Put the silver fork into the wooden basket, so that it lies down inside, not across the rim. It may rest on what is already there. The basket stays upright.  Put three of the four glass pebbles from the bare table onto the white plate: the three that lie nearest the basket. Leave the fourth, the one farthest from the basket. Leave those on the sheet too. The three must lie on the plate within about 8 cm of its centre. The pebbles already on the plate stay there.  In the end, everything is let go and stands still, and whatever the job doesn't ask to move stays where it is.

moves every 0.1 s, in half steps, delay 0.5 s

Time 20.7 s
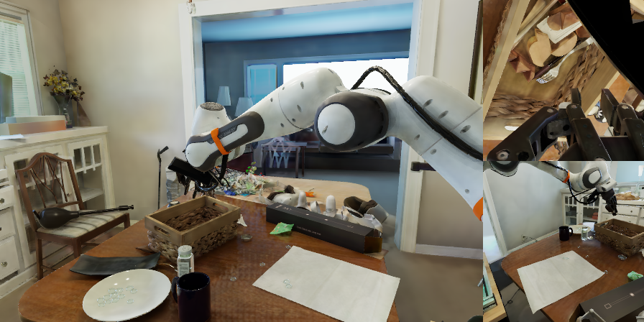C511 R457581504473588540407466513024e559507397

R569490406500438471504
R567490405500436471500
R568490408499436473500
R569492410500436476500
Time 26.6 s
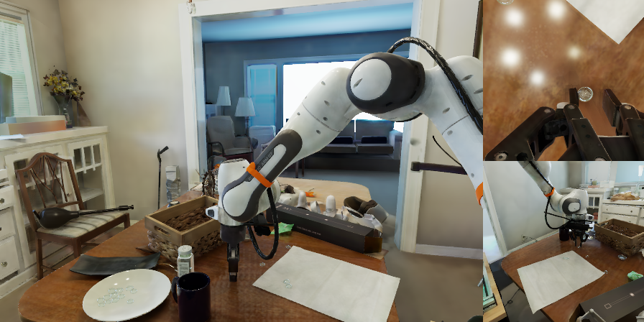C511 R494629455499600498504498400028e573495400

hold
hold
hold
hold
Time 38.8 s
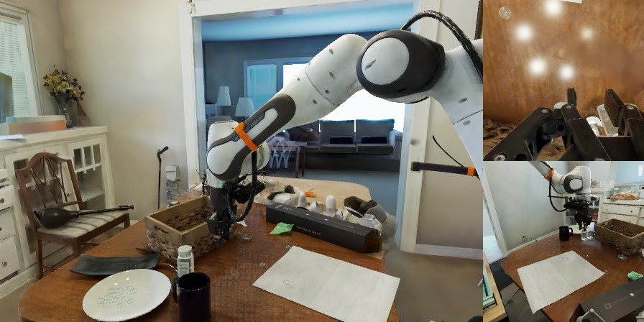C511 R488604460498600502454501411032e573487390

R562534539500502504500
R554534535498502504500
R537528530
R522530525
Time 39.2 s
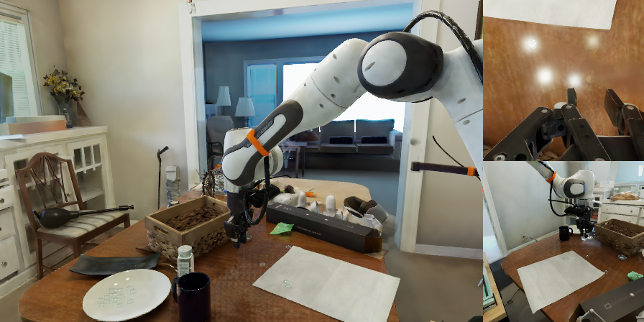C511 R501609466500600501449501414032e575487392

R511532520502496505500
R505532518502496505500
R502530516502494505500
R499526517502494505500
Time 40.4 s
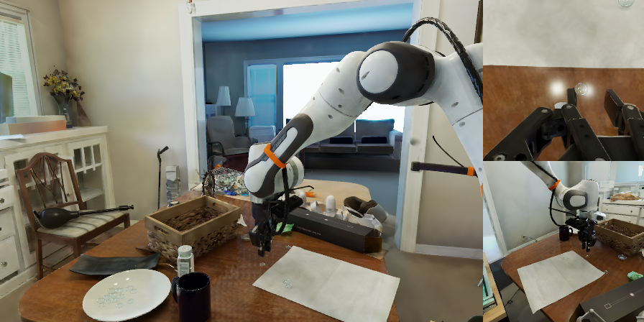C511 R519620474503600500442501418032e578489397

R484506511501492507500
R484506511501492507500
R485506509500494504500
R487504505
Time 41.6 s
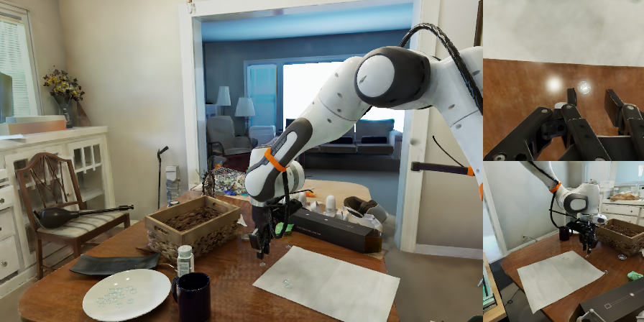C511 R518623476500600500445500416032e578491399

hold
hold
hold
hold
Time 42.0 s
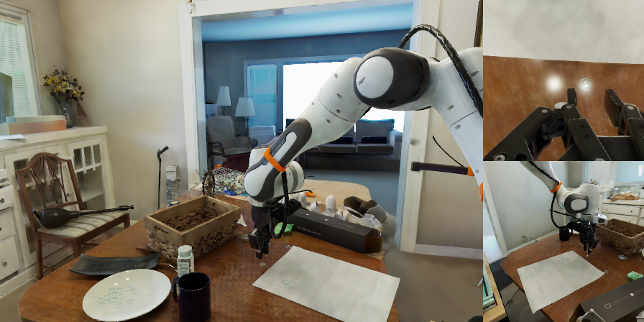C511 R517623476500600500445500416032e578491399

hold
R503510497
R503520497
R503528497
R501530498
R499522502
R498518505
R496518509
R496516509
R496516509
R496516509
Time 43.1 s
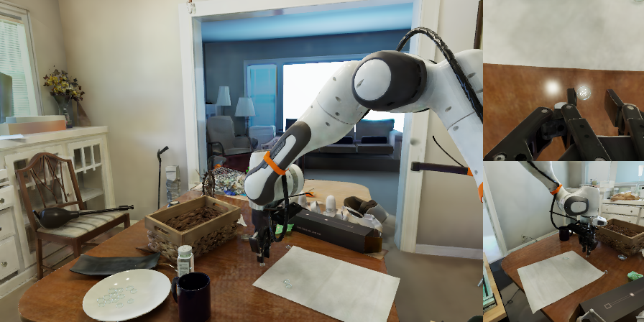C511 R518626475501600499445499416032e577492400

R495512511
R495510511
R495508511
R496508509
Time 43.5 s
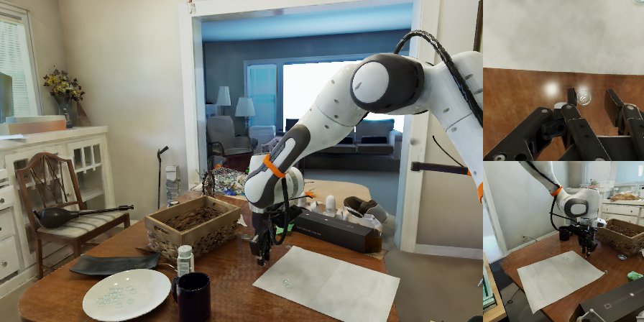C511 R518628474501600498445499416032e577493401

R496506509
R496506509
R496504509505500502468
R496504509505500502468
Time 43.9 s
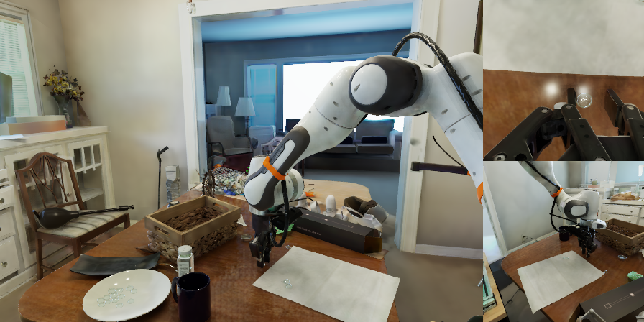C511 R518630474501600498445499416032e577494401

R499504508504500502472
R501502503503500499481
R504502502503500499486
R504502502503500499486
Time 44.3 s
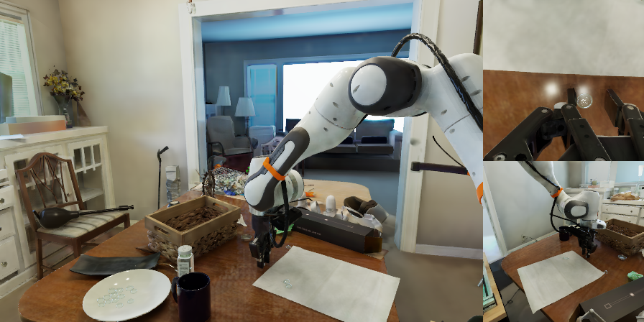C511 R518630475501600498445499416030e577495401

R504502500501500498486
R503502497
R503502497
R502502496
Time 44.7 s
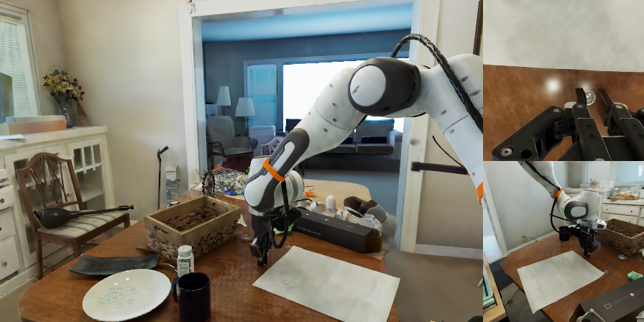C511 R517630476499600500445499416014e576495402

R502502496
R502502495
R502502495
R502502495
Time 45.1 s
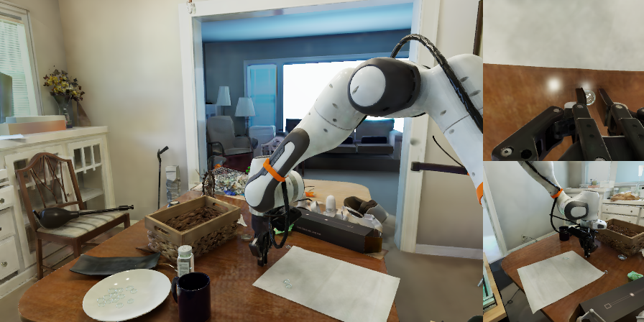C511 R517630476499600500445500416014e576495402

R502502495
R502502495
R502502495
R502502495
R502502495
R502502495
R502502495
R502502496
R502502496
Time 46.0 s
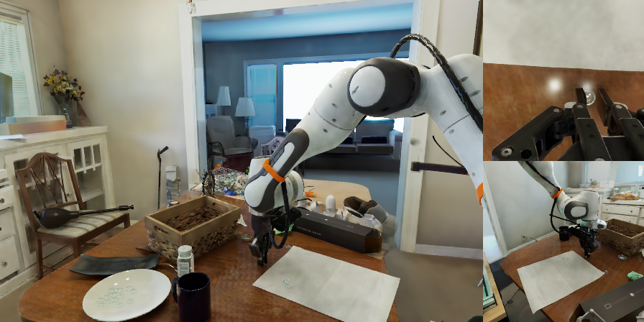C511 R517630476500600501445500416014e576495401

R502502496
R493474490
R484446486
R452420470500494500490
R421396460501488503490
R408392456503486503490
R407398458503488503490
R414410466503488503490
R418420472503488503490
R419426475503488503490
R418426477503490503490
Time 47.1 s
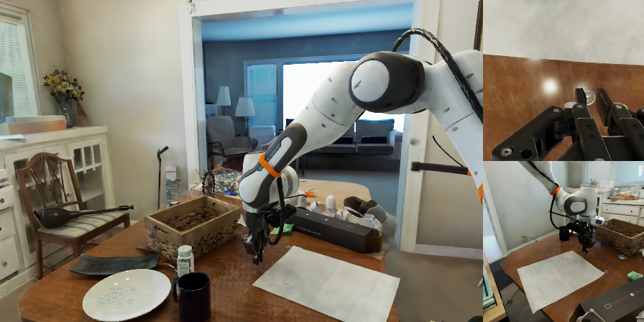C511 R513626472501600499447500415014e575493399

R415426475503490503490
R413424474503490503490
R413424474503488503490
R411426473502488505490
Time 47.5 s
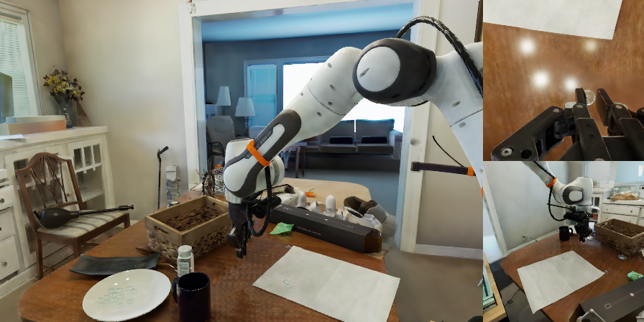C511 R499615463501600500454500411014e573489393

R411428473502488505490
R411432473502488505490
R407442473503488503490
R401452471501488503490
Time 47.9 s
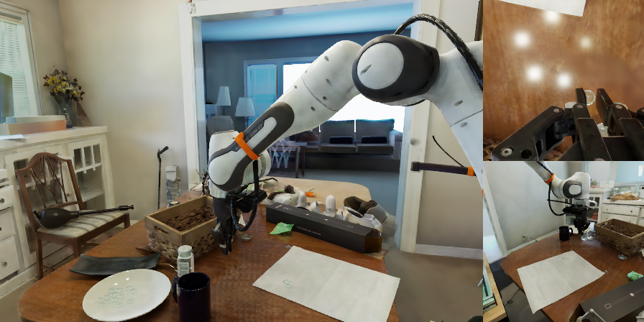C511 R488609457500600500458500409014e571489390

R397462471501490503490
R395484475500490504490
R396502477500490504490
R398516478500488504490
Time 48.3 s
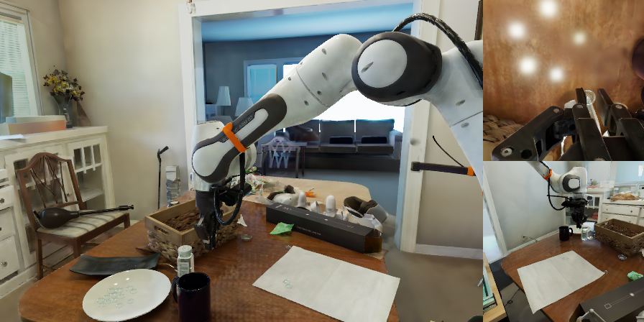C511 R477602450500600501464500407014e568489387

R401530482500488504490
R401536482502488505490
R403540483501490507490
R404542483501490507490
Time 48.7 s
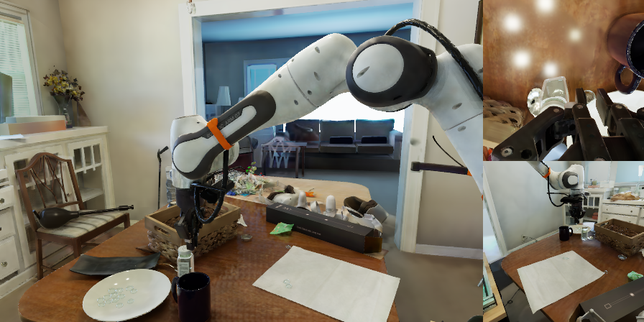C511 R465599442500600501470501405014e563492386

R405544486501490507490
R420528497501492507490
R428526500501494507490
R431522502501494507490
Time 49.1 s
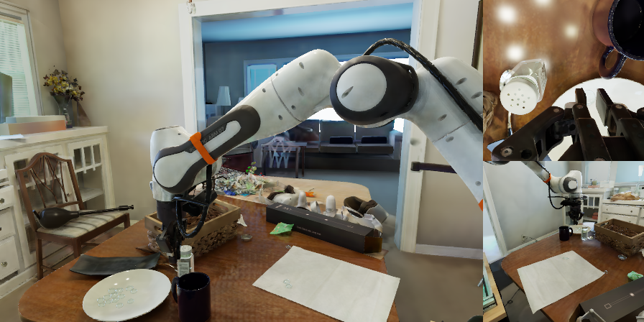C511 R455606436500600501476501403014e556499386

R444508508499496506490
R447510507499494506490
R451508507499494506490
R457502509499494506490
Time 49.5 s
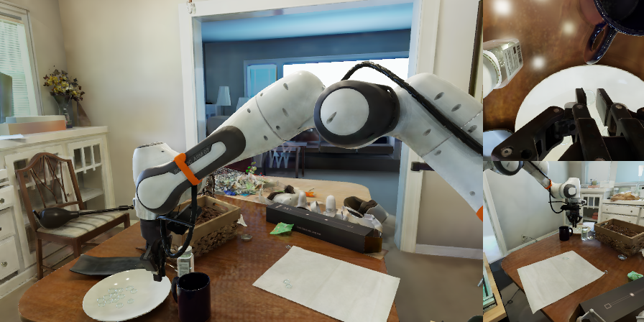C511 R446615431500600502481502402014e550508386

R459502508499494506490
R464500508499496506490
R465498509499496506490
R469496510499496506490
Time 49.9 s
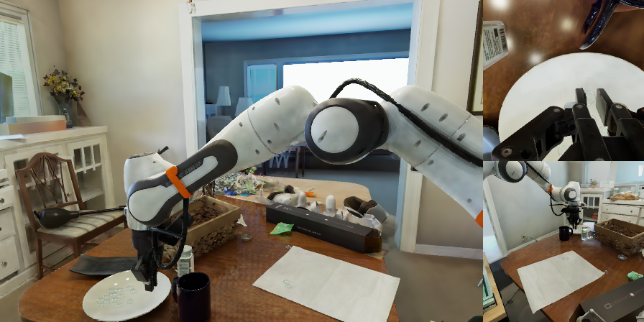C511 R441620429499600502483502402014e546514385

R470496513499496506490
R472492514499496506490
R472492514499496506490
R474492515499496506490
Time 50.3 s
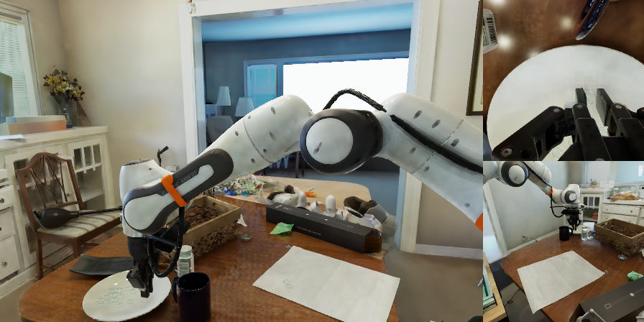C511 R438624428499600502484502401014e544518385

R474490515501496507490
R476488515501496507490
R476484515501496507490
R474484515501496507490
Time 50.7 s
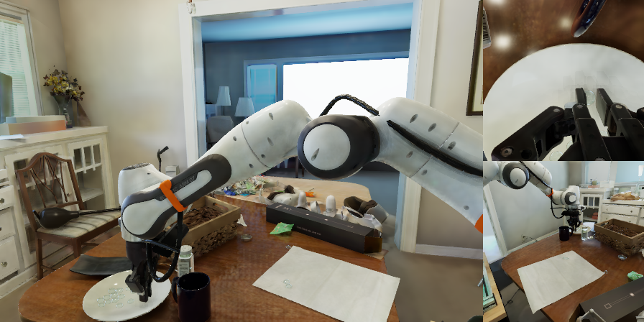C511 R438626428499600501484501401014e543521385

R474484515501496507518
R474484515501498507518
R476484515499498506518
R476482515499498506509
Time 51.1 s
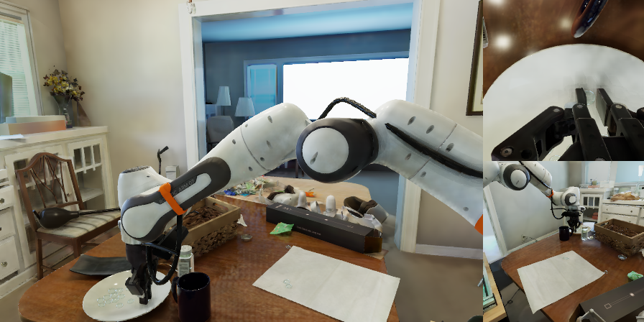C511 R437628428500600501484501401014e543522385

R478484514499498506500
R486488507
R495494502
hold
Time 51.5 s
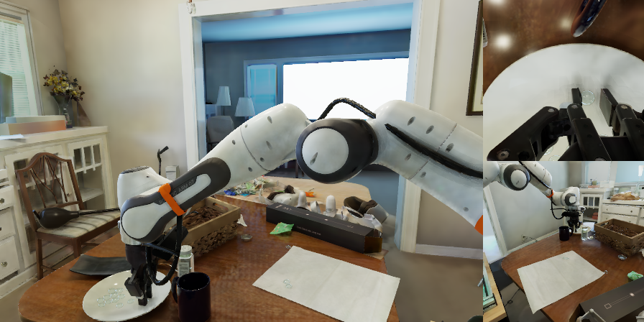C511 R437628428499600502484502401027e543522385

R502500496
R504500495
R503500497
hold
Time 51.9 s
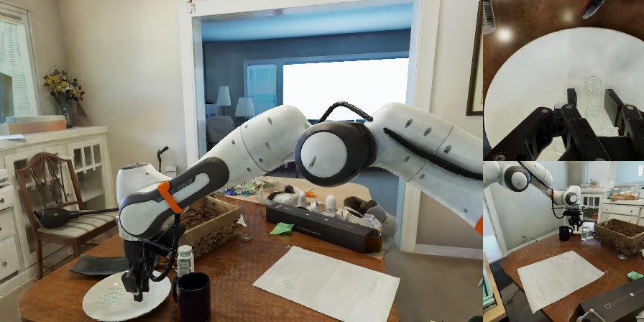C511 R434626430497600503484502401031e542524385

hold
hold
hold
hold
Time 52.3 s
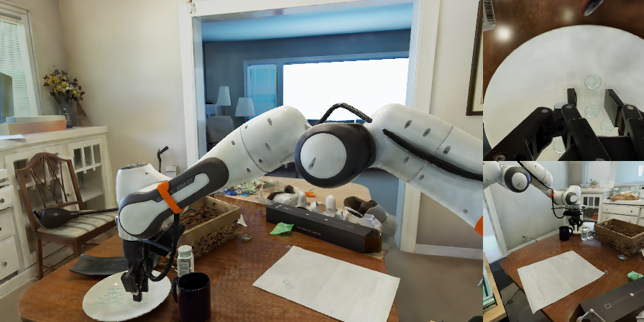C511 R434626430497600502485502401031e542524386

hold
hold
hold
R511456505
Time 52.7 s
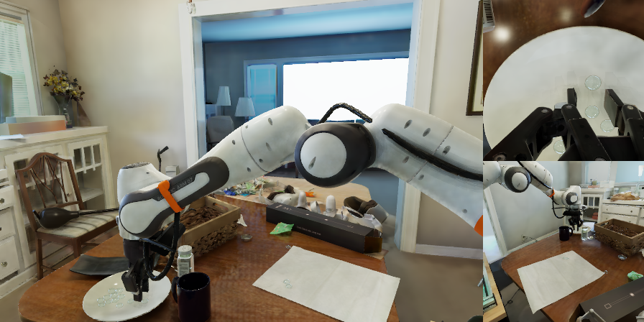C511 R434626430496600501485501401031e543523386

R521414512501502498500
R541378525501506498500
R561356536501510498500
R585360545499512497500
R603374549499512497500
R612412548499512497500
R612444544500510496500
R609468540500510496500
R603488540499510497500
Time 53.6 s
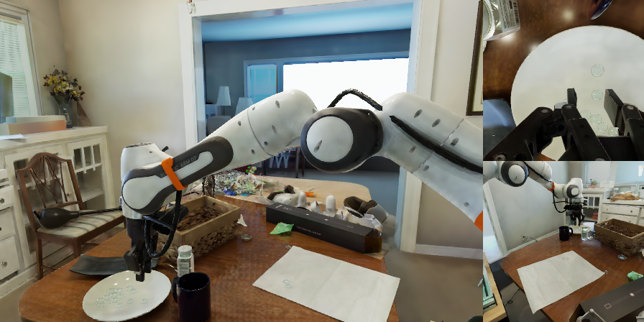C511 R436611434496600502482501402031e546516386

R599498542501510498500
R597502548502510501500
R595506552504508502500
R595508552504508502500
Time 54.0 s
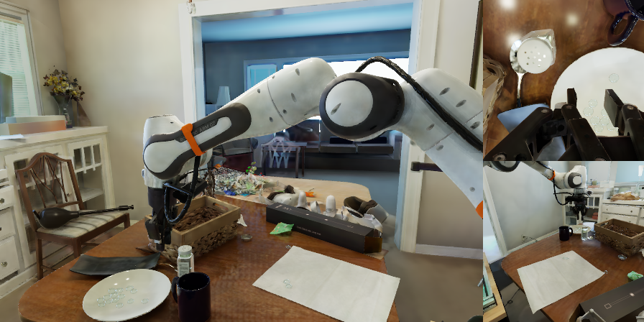C511 R449597444497600501476500403031e554503388

R593508551504510502500
R593510551504510502500
R592510550504510502500
R590512549504510502500
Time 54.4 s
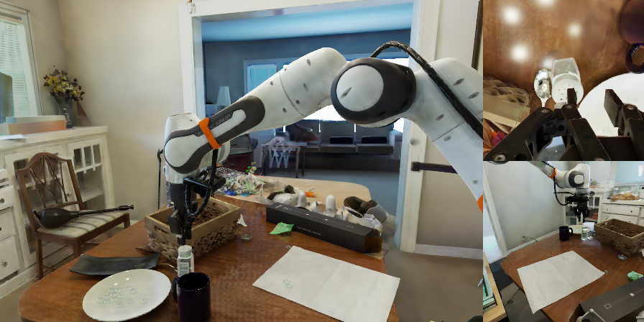C511 R462598451498600500472499404031e560498390

R590512549504510502500
R589512551504510502500
R589512551504508502500
R588512553504508502500
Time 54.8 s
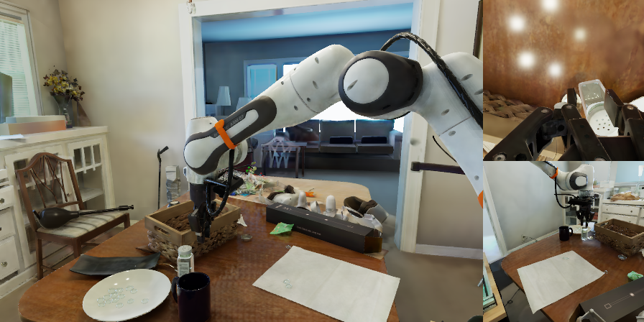C511 R474601459499600499468499405031e565495392

R586512552504510502500
R586512552504510502500
R584512551504510502500
R584512551505510502500
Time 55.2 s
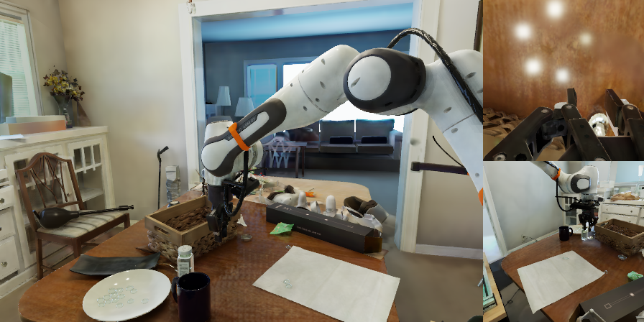C511 R486604467500600499463499407031e569493394

R584512553505510502500
R584514553505510502500
R584514553504508502500
R583514555504508502500
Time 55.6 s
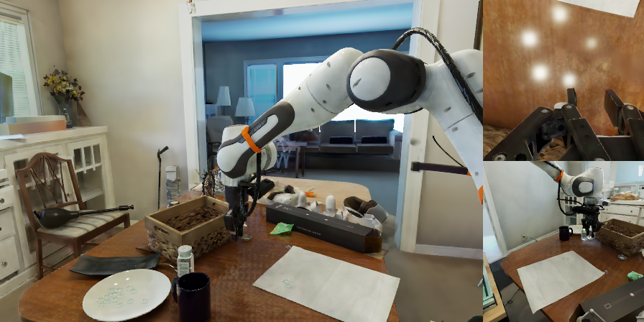C511 R498607476500600499459499409031e573493397

R582516557504508502500
R581520558504510502500
R579524559504510502500
R576530560505510502500
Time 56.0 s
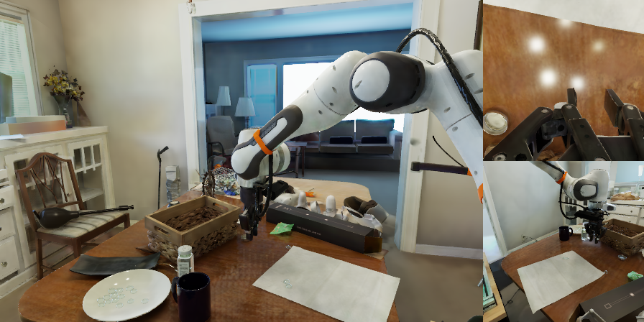C511 R510610484500600499455499411031e576493400

R573532561505510502500
R565530560505508502500
R550524551504506502500
R539522546504506502500
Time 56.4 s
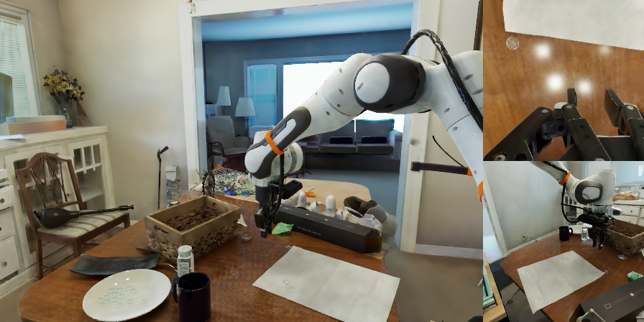C511 R523612491501600498451499413031e580493402

R529522544505504502500
R524522539506504501500
R521520536506504501500
R518518534
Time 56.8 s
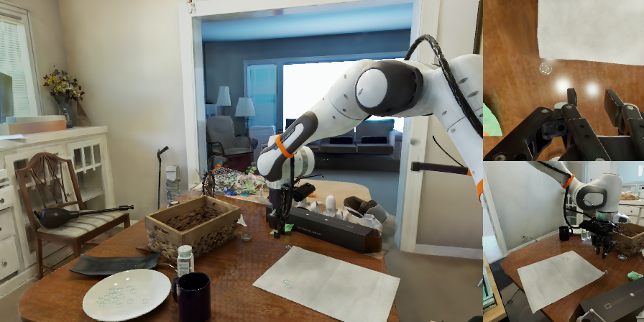C511 R534617498500600498448499415031e583495405

R516514533
R511510529
R507512527
R505516524
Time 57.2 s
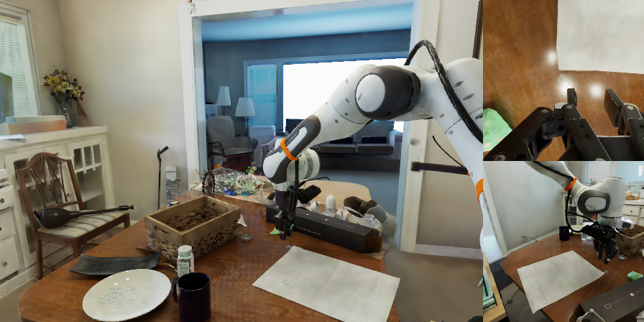C511 R539620501500600498446499416031e584497408

R503520523
R504518521
R504512521
R504506521
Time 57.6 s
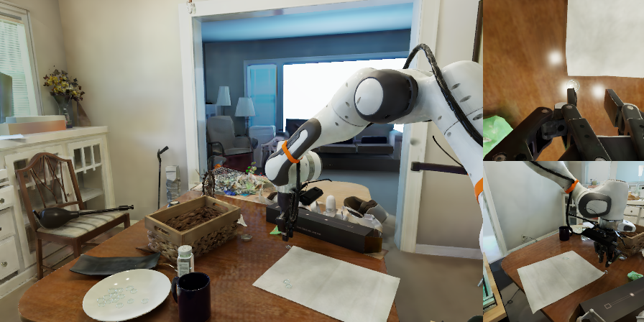C511 R541622503501600498445499416031e585498409

R504502521
R504500521
R503502519
R501502512
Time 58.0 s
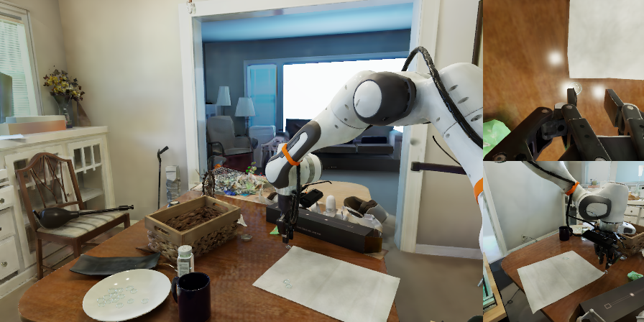C511 R542623503501600498445499416031e584499410

R499504506
hold
hold
hold
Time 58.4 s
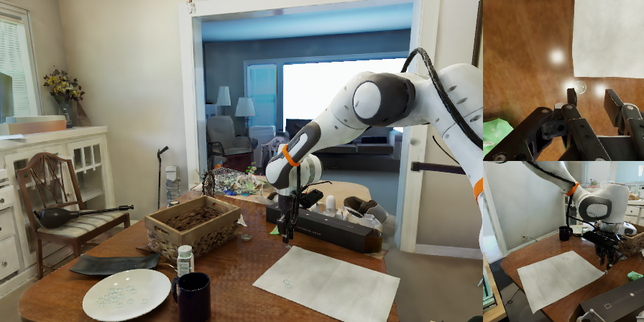C511 R542624504500600499445500416031e584500410

hold
hold
hold
hold
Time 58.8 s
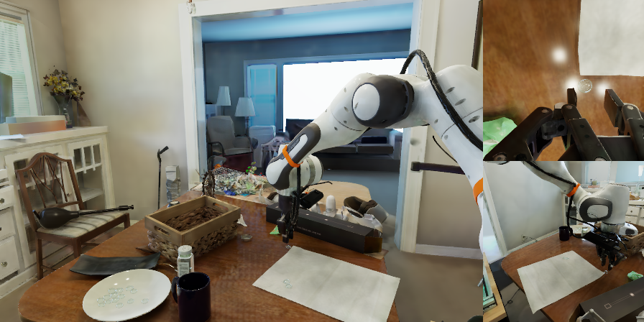C511 R542625506500600501445501417031e584501411

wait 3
R499508497
R499516497
R501522498
R500520500
R500520500
R499520502
R499516502
R498516504
R498514504
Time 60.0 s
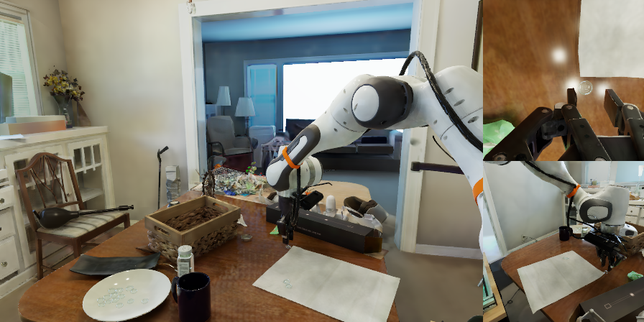C511 R542626506500600500445500417031e584501411

R498512504
R498510504
R498508504
R498506504
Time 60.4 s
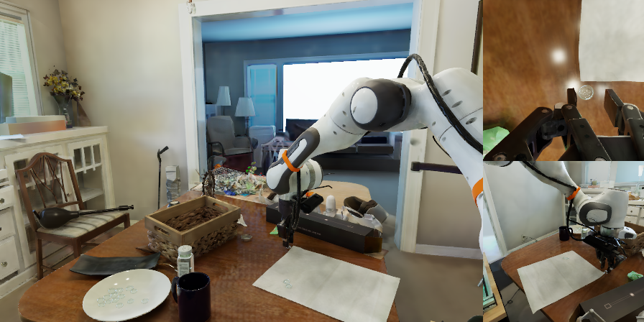C511 R542628505500600500445500417031e584503412

R498504504
R498502504
R499502502500500500468
R499500502500500500468
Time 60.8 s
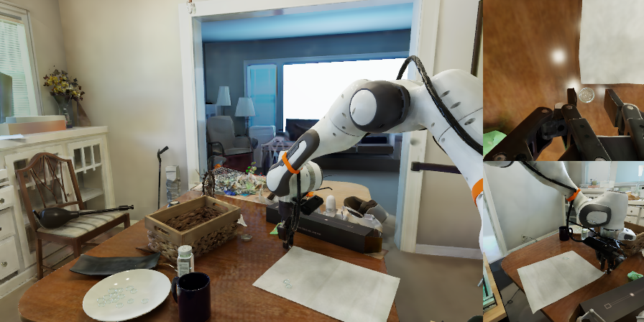C511 R542630505500600500445500417031e584503412

R500500500500500500472
R500500500500500500481
R500500500500500500485
R500500500500500500485
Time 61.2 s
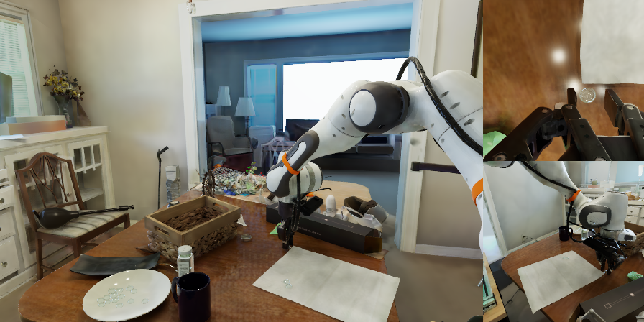C511 R542630506500600501445500417030e584504412

R500500500500500500485
hold
hold
hold
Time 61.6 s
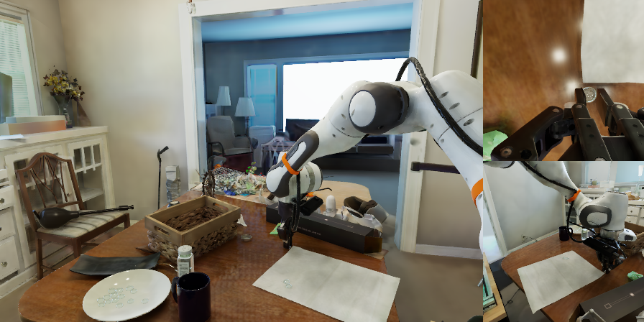C511 R542630506500600501445500416015e583504412

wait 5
R488474492
R478448486
R457436470500496500490
R443430452498494499490
R436432438496494498490
R433440428496496500490
R433450424496496500490
R437456421
R439458420496498498490
R439458420496498498490
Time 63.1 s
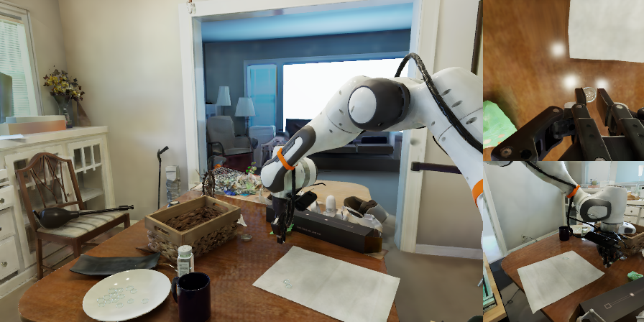C511 R535624505499600503448501414015e582502410

R440458423496496498490
R442458424497496497490
R444458424499496497490
R445458427
